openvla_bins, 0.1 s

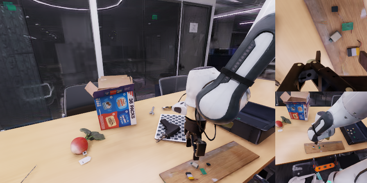R 224 249 551, 5 95 32, 1 32 -95, 71. Camera 506, -2 -95 -32

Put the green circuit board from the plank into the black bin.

129 129 124 127 124 127 204
